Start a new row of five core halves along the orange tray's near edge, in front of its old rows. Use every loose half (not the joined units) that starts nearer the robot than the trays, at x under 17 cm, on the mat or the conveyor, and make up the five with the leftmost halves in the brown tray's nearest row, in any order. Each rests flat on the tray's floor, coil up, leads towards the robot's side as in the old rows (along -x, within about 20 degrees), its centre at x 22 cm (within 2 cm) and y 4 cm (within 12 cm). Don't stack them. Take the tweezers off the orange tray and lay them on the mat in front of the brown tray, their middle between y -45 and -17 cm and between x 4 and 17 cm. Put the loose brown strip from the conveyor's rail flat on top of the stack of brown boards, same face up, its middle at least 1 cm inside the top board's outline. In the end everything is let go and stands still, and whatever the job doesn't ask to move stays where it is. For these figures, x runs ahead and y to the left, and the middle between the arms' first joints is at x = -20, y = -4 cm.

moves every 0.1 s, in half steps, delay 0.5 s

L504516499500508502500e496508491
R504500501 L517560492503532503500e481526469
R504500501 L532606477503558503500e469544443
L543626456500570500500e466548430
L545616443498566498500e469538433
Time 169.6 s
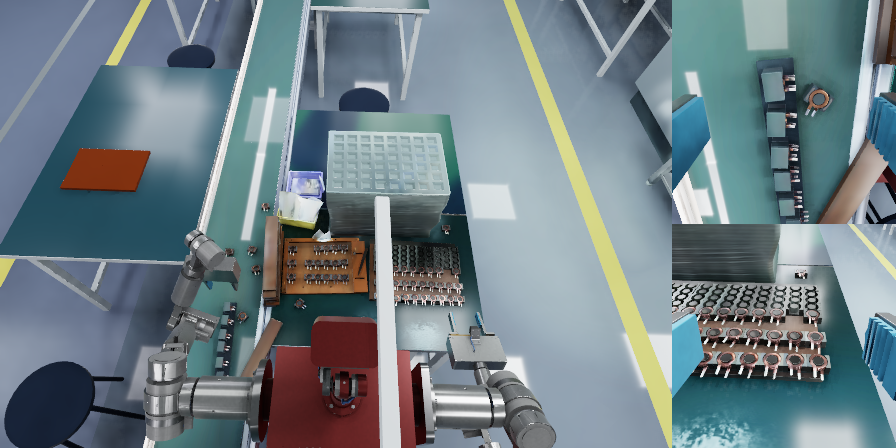C559 R603793348501534594600499499074e595761211 L412796371500600500600500494074e394767333

L532578452498544498500e480524455
L514530480500518498500e490508482
L503504495
hold
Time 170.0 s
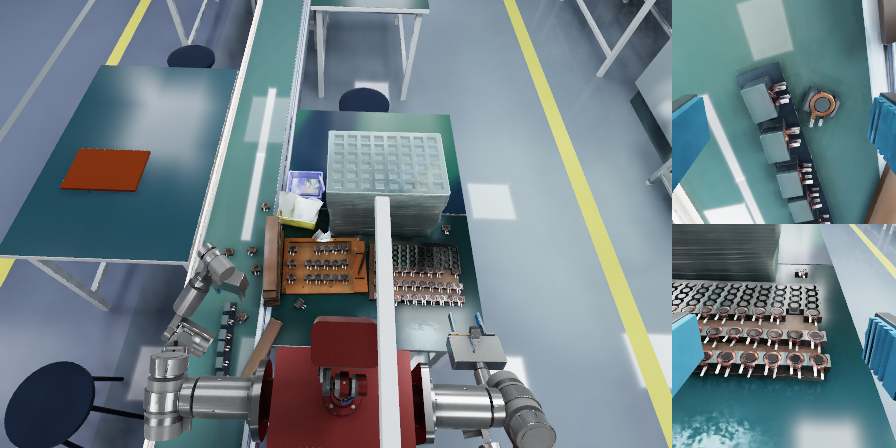C559 R603794347501534594600499499074e595761211 L416808370499600501596502471074e391771328

hold
hold
L503504495500502500468
L504506491500500500468
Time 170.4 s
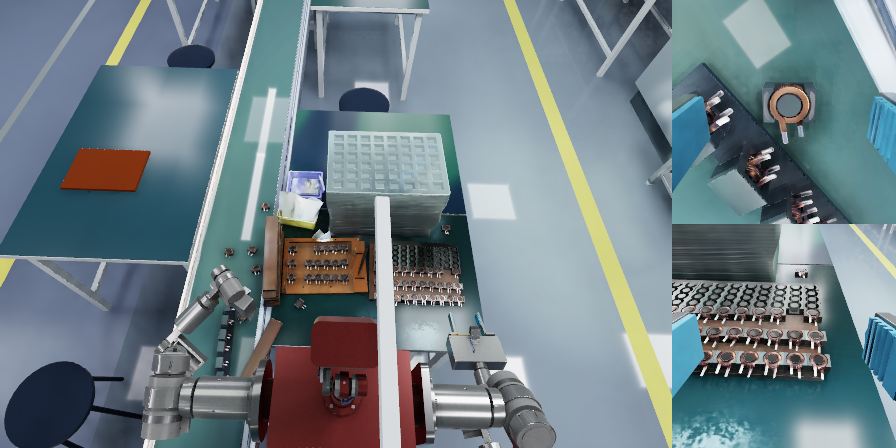C559 R603794348501534594600499499074e595761211 L422825361499600500581500442074e387777318

L503508493500500498489
L502512498
L500514500
L500514500
L502520500
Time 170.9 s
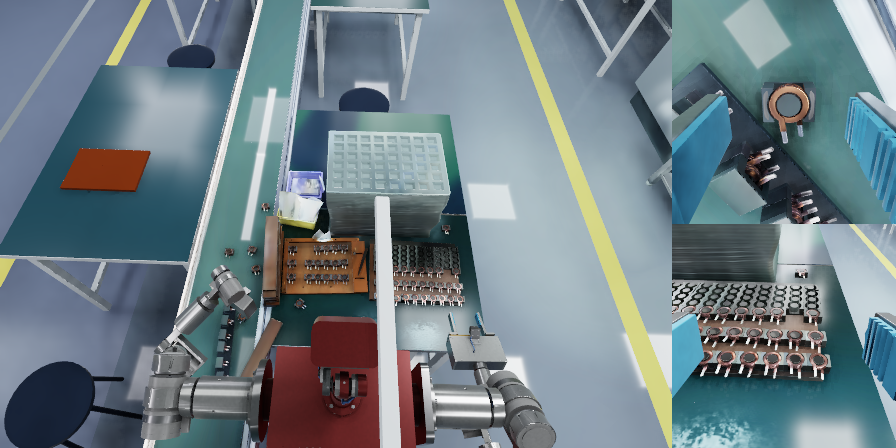C559 R603794348501534594600499499074e595761211 L422825361499600500581500441050e386777318

L502524500
L500524498
L500522498
L502518498
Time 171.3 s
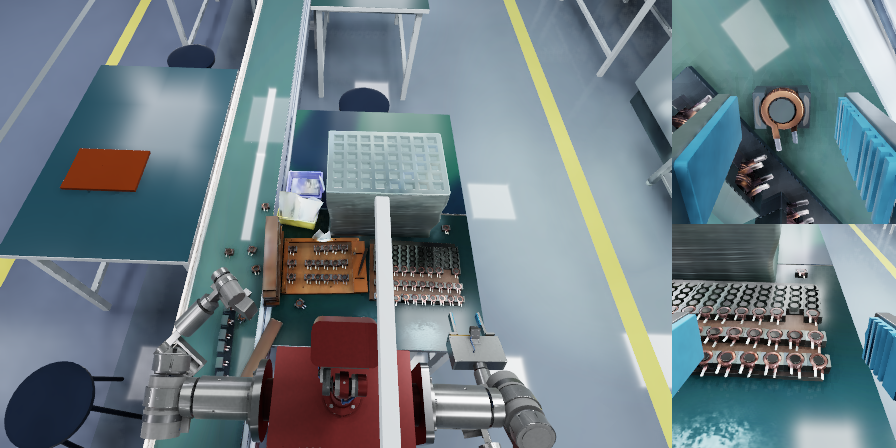C559 R603794348501534594600499499074e595761211 L423827361501600500581499441044e386778316

L503514497
L504506499500500500477
L502500500500500500477
L500500500500500500491
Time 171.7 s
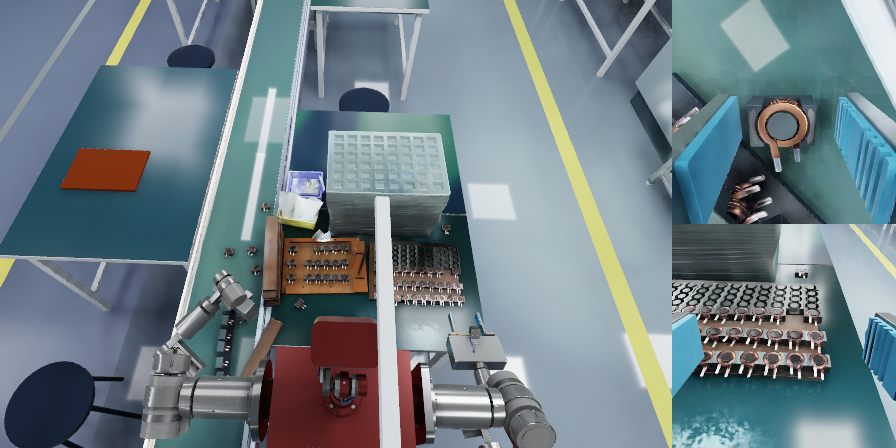C559 R603794348501534594600499499074e595761211 L423832361501600500581499441044e386779314

L502500500500502500491
L502500500502502500491
L502490498
L502482498
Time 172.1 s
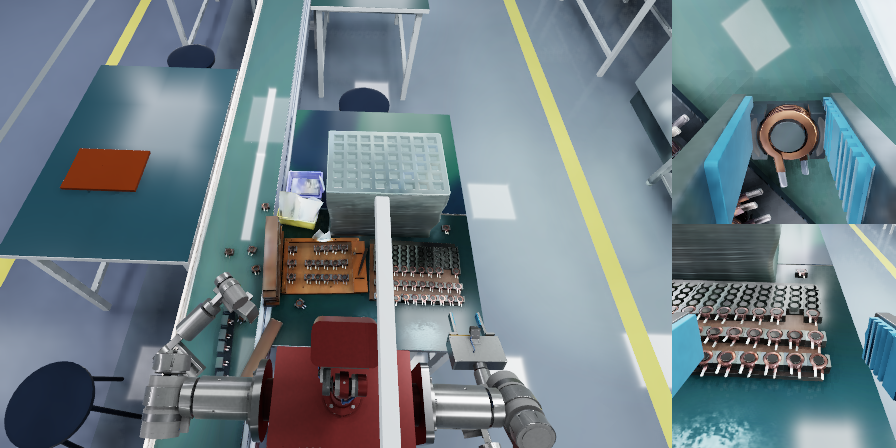C559 R603794348501534594600499499074e595761211 L423835360500600500581500441031e386779313

L504478499
L506474501
L509472502
L506482501
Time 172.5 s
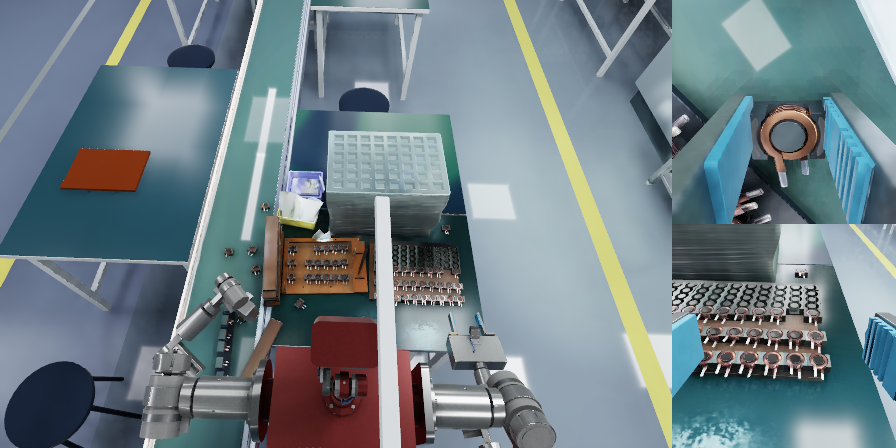C559 R603794348501534594600499499074e595761211 L423835360500600500581500441031e386779313

L504484501
L506476501
L508474500
L504486501
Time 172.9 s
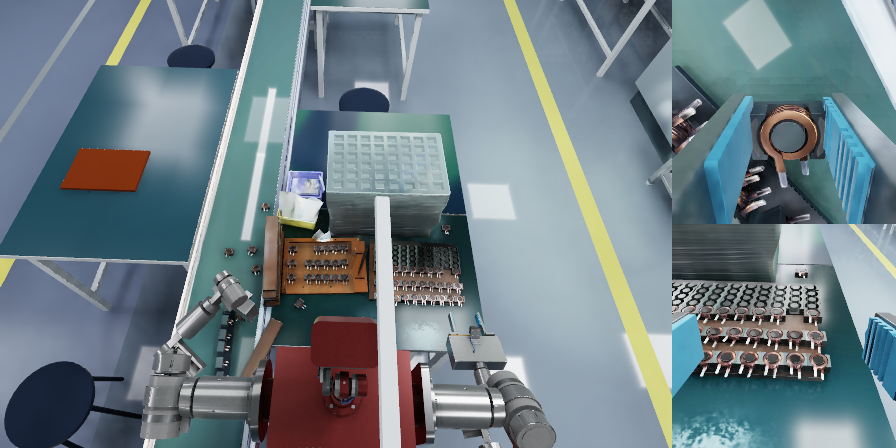C559 R603794348501534594600499499074e595761211 L423830360499600500581501442031e386778315

hold
hold
hold
L512488508500496498490e515498513
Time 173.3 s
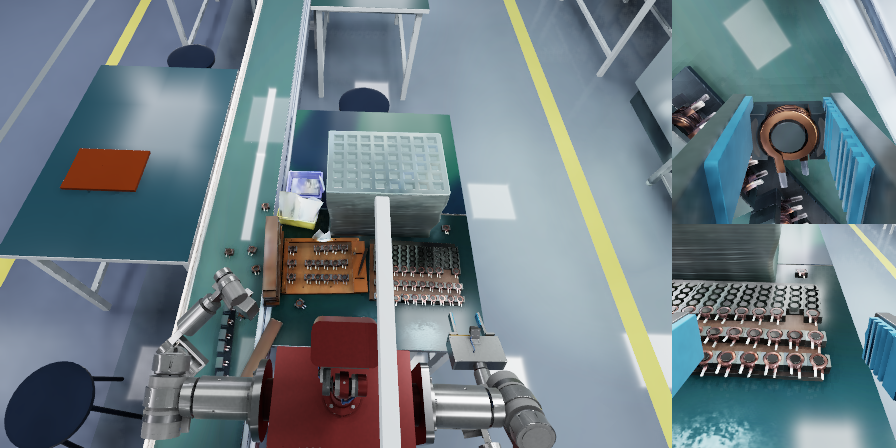C559 R603794348501534594600499499074e595761211 L424825360499600500581501442031e388778317

L541454528499486496490e549488544
L573412543496478493490e586472575
L588386544496480491490e605454585
L583388533498486492490e597446575
L555422516499494496490e566458547
